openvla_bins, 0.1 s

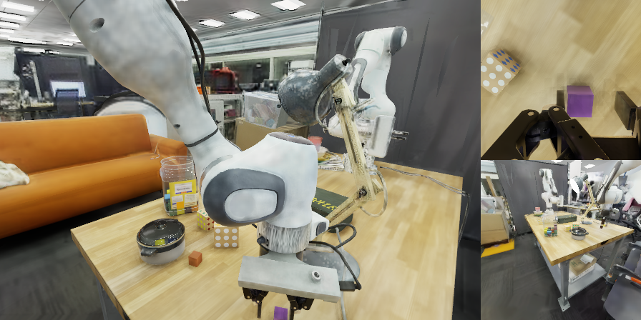R 67 295 453, -3 96 28, -98 -8 17, 55. Camera 440, 1 -96 -29

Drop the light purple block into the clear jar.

128 128 128 128 128 128 161
